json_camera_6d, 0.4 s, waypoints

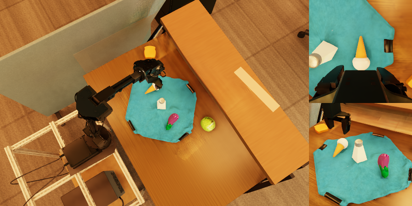R -1 -91 953, -2 29 96, -52 -82 23, 55. Camera 986, 0 -28 -96
{"arm": {"position": [-0.001, -0.091, 0.953], "rotation": [-0.854, 0.494, -0.165, -0.520, -0.821, 0.235], "gripper": 0.055}}

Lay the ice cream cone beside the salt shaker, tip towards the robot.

{"arm": {"position": [-0.001, -0.091, 0.950], "rotation": [-0.857, 0.489, -0.161, -0.514, -0.824, 0.236], "gripper": 0.056}}
